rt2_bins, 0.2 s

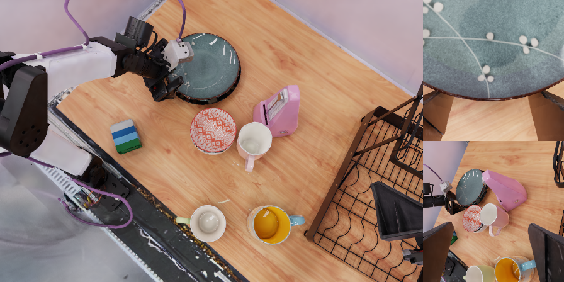R 323 -187 358, 73 62 -30, 38 -72 -58, 86. L 331 340 24, 50 -29 -82, -47 -88 2, 86. Camera 132 2 763, 19 17 -97, 65 -76 0

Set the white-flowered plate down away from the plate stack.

0 128 128 128 128 128 128 0 128 128 128 127 129 129 0
